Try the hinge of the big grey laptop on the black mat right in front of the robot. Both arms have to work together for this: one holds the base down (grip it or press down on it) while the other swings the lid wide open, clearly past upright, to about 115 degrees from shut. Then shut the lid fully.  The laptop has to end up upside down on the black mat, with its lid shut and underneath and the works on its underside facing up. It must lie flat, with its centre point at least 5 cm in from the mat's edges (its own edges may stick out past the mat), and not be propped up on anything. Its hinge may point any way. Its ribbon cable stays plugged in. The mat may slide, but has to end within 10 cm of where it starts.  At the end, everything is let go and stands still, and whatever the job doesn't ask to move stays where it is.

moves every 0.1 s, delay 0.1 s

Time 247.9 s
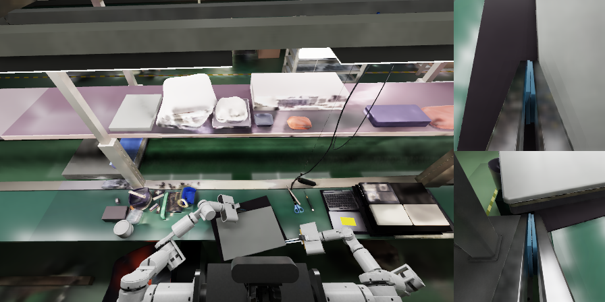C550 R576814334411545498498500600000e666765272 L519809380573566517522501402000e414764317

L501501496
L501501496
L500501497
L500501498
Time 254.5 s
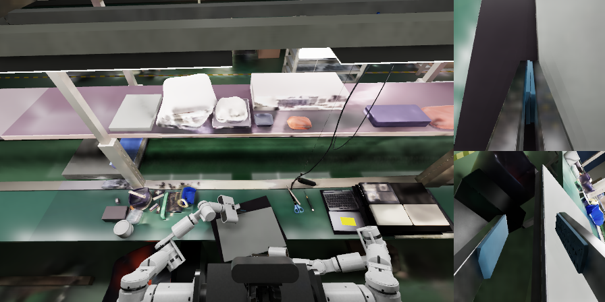C550 R525808310410541517478425562046e662752304 L519809379573566517522501402000e413764316

R496501500511497504500e502513481
R500502503516498507500
R504507504521498507505e493499508
R502504500522497508505
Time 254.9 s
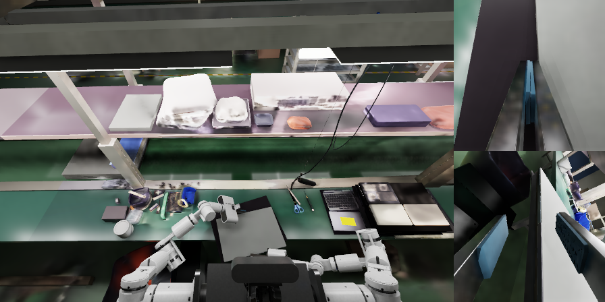C550 R524808311408532521482415549048e660755302 L519809379573566517522501402000e413764316

R500501501519498507500
R501501503517500507500
R501501502517501507500
R501501502517501507500
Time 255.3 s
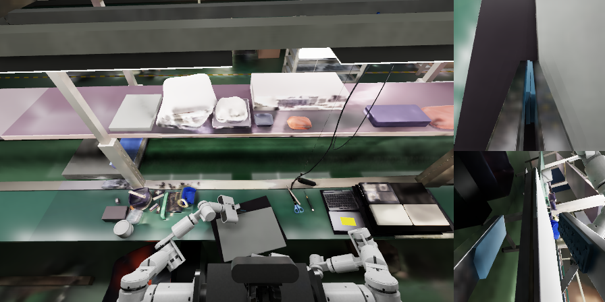C550 R525809313405514527491403521051e656757304 L519809379573566517522501402000e413764316

R501502501510500504500
R499501501505500502500e498506493
R498500503505501502500e498507492
R499500504505501501500
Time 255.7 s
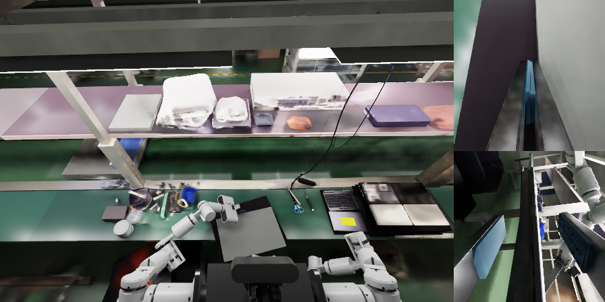C550 R525810313404505529497400507051e653761301 L519809379573566517522501402000e413764316

R499500503504501501500
R499501502503501502500
R499501501503500502500
R499500501502500500495
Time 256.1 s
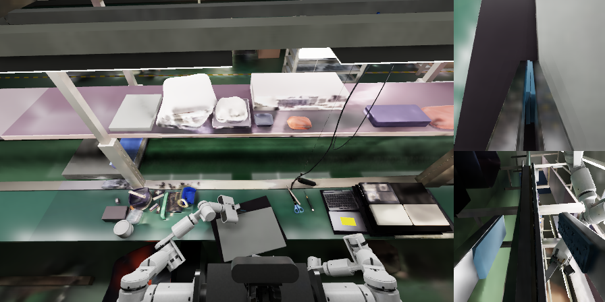C550 R525810315405501530499400501051e651763299 L519809379573566517522501402000e413764316

R498499502500500500495
R498500502
R499500502
R499500502
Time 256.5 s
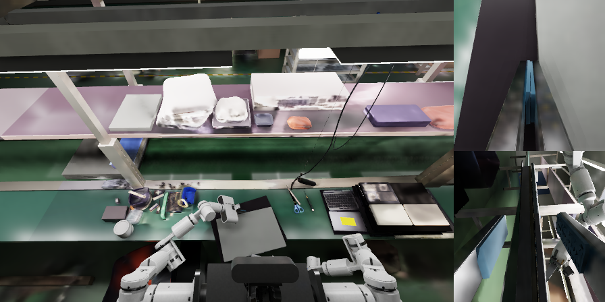C550 R524810315405501530499400500047e651763299 L519809379573566517522501402000e413764316

R498500502
R498500502
R499500502
R499500502
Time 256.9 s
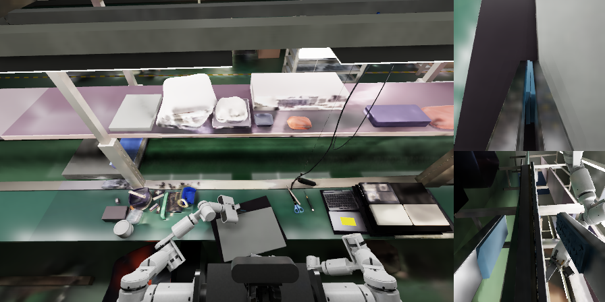C550 R523810315405501530500400500047e650763300 L519809379573566517522501402000e413764316

hold
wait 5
R500499501
R501498501
R501496502500500500495
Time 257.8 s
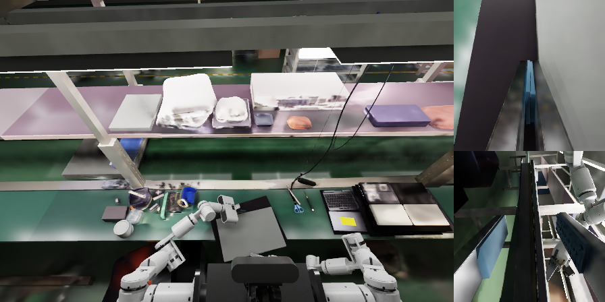C550 R523810316405501530499400500047e650763300 L519809379573566517522501402000e413764316

R502494502500500500495
R501494501500500500495
R500494501
R500494501498500499500
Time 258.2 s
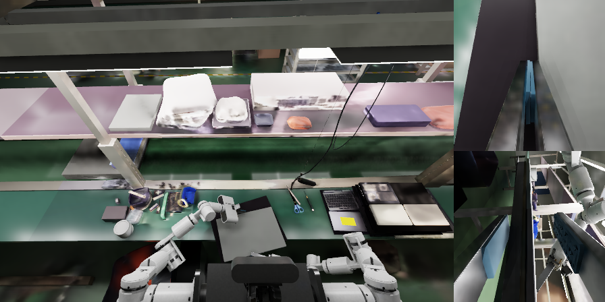C550 R524808317404501530499400501042e651762301 L519809379573566517522501402000e413764316

R500493501
R501492502497501500495
R500491503496501499495
R500493503497500499495
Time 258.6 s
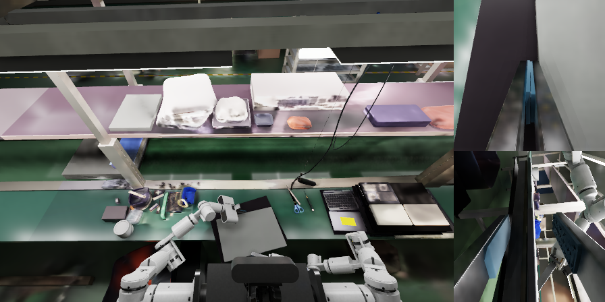C550 R524807317405504530497400506040e654760301 L519809379573566517522501402000e413764316

R500494502
R500496502
R500498502
R500498501
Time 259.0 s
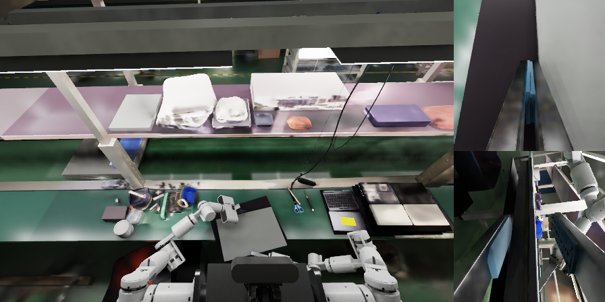C550 R524805317405506529496400508038e655759302 L519809379573566517522501402000e413764316

R500498502
R500498502
R500498501
R500498501
R500498502
R500498502
hold
R500499502
R499499503
R499499505499500500500
R499499505
R499499505
R500499503
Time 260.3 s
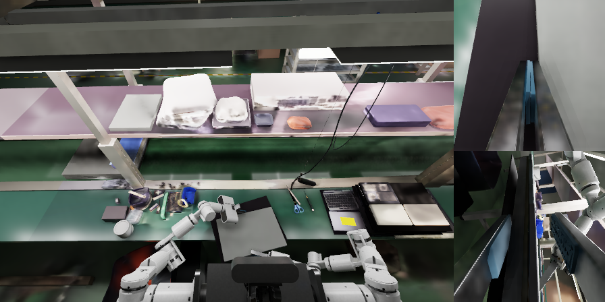C550 R524805318405507529496400509038e655758303 L519809379573566517522501402000e413764316

R499499503
R499499504
R499498504
R499498504
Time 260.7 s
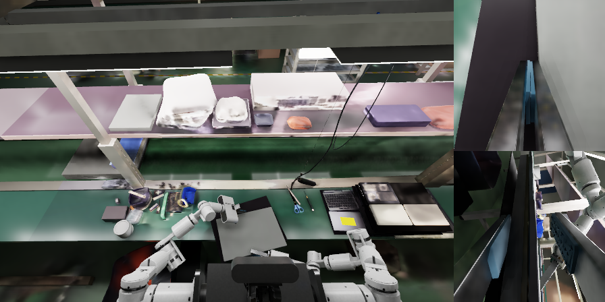C550 R523805319405506529496400509037e654758304 L519809379573566517522501402000e413764316

R500499504
R500499503
R499499503
R499499503
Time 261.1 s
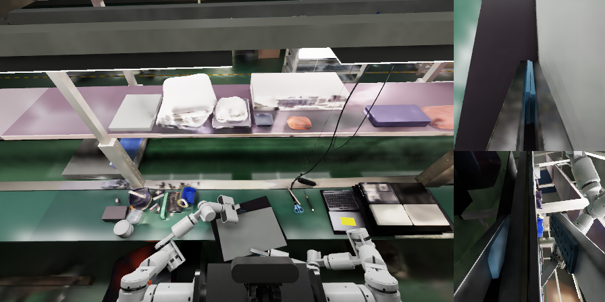C550 R523805321405506529496400509037e654758304 L519809379573566517522501402000e413764316

R499499503
R499499503499500500500
R500499502
R500499502
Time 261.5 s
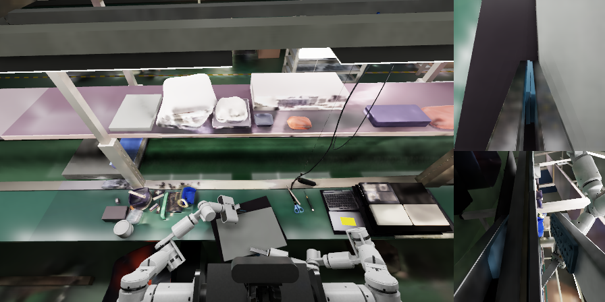C550 R523805322405507529496401510037e653758305 L519809379573566517522501402000e413764316

R499499502
R499499502
R500499502
hold
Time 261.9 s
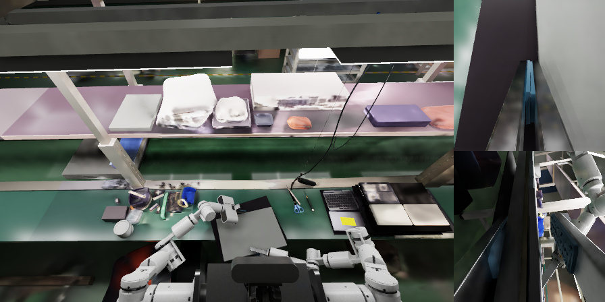C550 R523805322405507529496401510037e653757305 L519809379573566517522501402000e413764316

hold
hold
R500499500500500500464 L500498502
R500499500500500500464 L499496505
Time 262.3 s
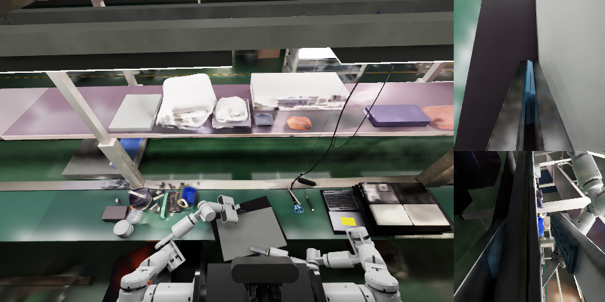C550 R523805322405507529496401510032e653757305 L519809379573566517522501402000e413764317

R500499501500501501474 L496494506
R500500501501501500478 L494491508
R500500500501500500479 L494492507
R500500500500500500479 L492493504
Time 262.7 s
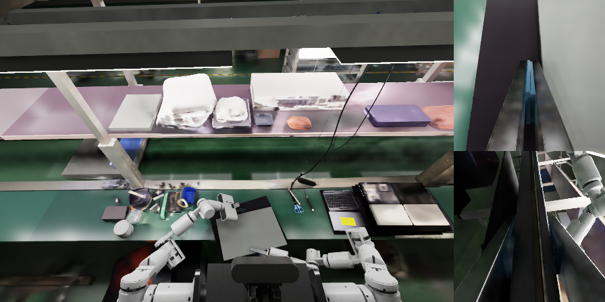C550 R523805322405506530497401510023e653758305 L518807381573566516521500402000e413762318

L489493501
L488493500
L488492500
L492495501
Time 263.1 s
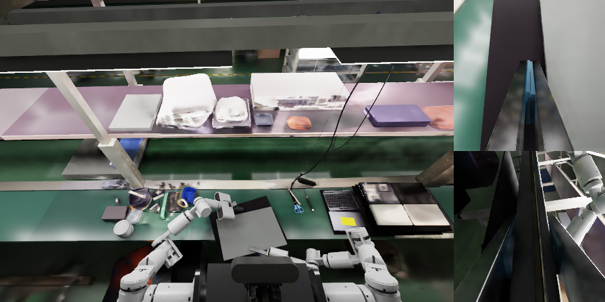C550 R523805322405506530497401510023e653758305 L514804381573566516521500402000e409761319

L491497501
L488497501
L486497501
L486497501
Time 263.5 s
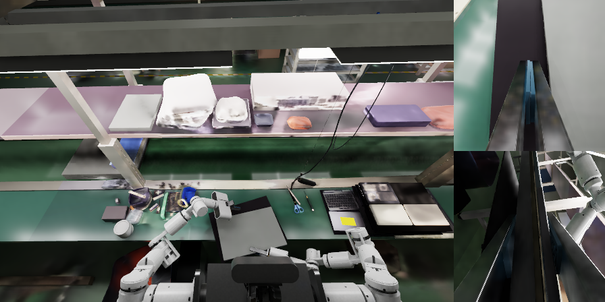C550 R523805322405506530497401510023e653758305 L510802381573566516521500402000e405761319

L486497501
L488497501
R500498501499500500490 L488497502500499500500
R499496501498500499490 L486498502
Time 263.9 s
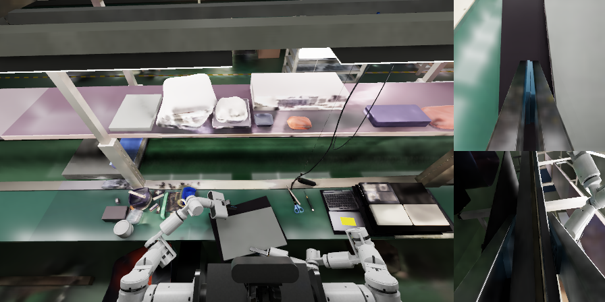C550 R523805322405506530497401510023e653758305 L504800382573566516521500402000e401760318

R500495501497500499490 L485498502
R500496501 L486498501500499500500
R500496501497500500490 L486498501
R500495501497500499490 L486498501
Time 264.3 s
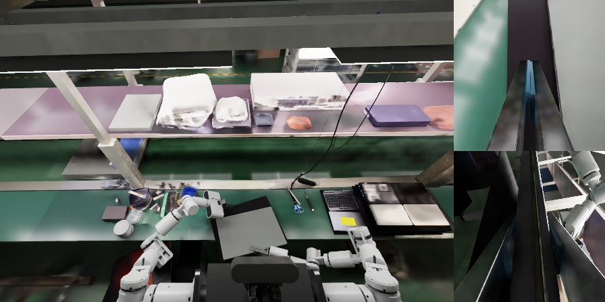C550 R522803323405508530496401514023e654756306 L498799382573566517522500402000e397760317

R500496501 L490499501500499500500
R500494502497500500490 L490499501
R499492503495500499490 L487498501
R500491503494500499490 L486498502500499500500
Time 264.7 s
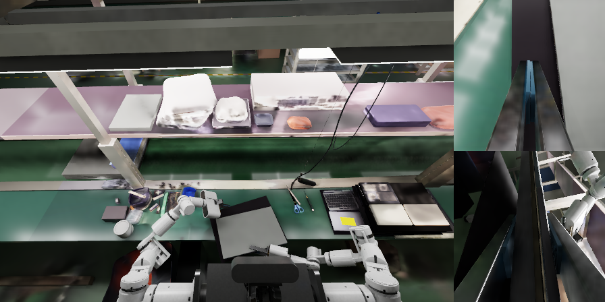C550 R522800323405510529495402518023e656754307 L493798382573566517523500403000e393759316

R500490502494499499490 L486498502
R500490504495500499490 L486498501
R499490503495500498490 L486497501500499500500
R499493502496500499490 L490498501
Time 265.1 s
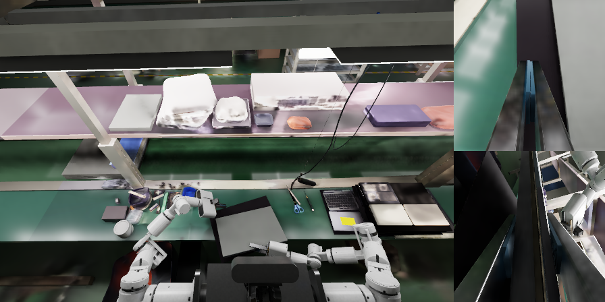C550 R522796325405514528493404526023e658751308 L487797383573566518524500403000e389758315

R500494503496500499490 L490499501
R500491503495500499490 L487498501500499501500
R500490504494500499490 L486498502
R499490505494500499490 L486498502
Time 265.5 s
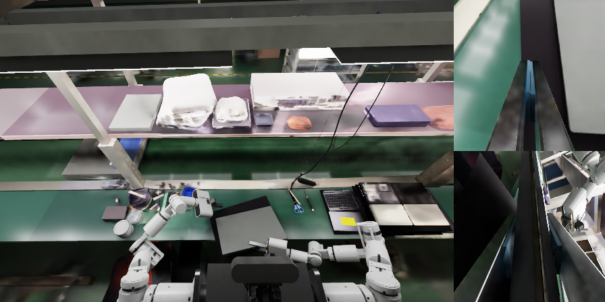C550 R522792326405518527492406533023e660749309 L482796383573566519525500403000e385758314

R499491505495500499490 L486498501500499500500
R499491504494500499490 L486498501
R500493503496500499490 L490499501
R500493503496500499490 L490499501
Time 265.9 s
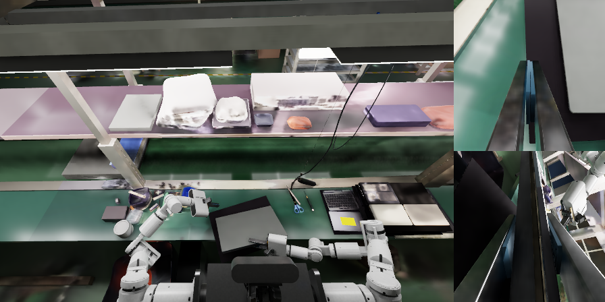C550 R521788328406521526490409540023e661747310 L477795383573566519526500403000e381756312

R499492505495500499490 L487498501500499500500
R499492506494500499490 L486497502
R499491505494500499490 L486498501
R499491505494500498490e503506491 L486498501500499500500
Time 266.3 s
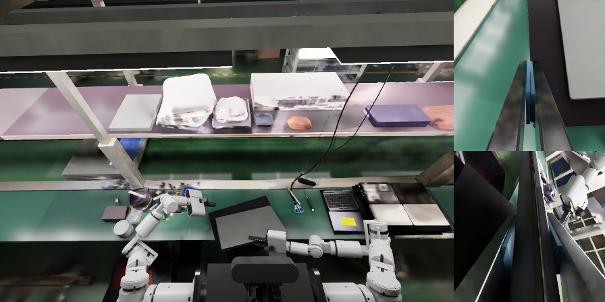C550 R521784330406525524489412547023e663746309 L472794384573566520526500403000e378755311

R499491505494500498490e502500499 L486498501
R500495502496501498490e500491509 L490499501
R500494507497501498490e500496504 L490499501500499500500
R499492509497500499490 L487498502
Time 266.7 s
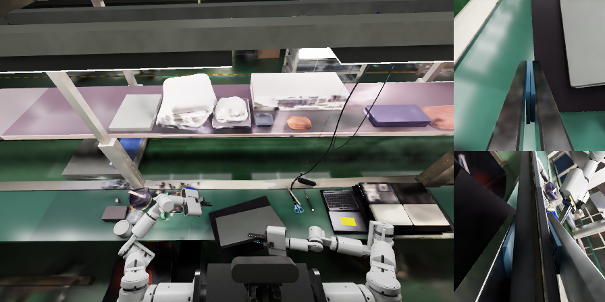C550 R520781332407528522488417554022e663747308 L466793384573566521527500404000e375754310

R499492507494500499490 L486498502
R499491507495500499490e497508495 L486497501500499500500
R498491507495500499490e497509495 L485497501
R499493506493500499490 L486498501
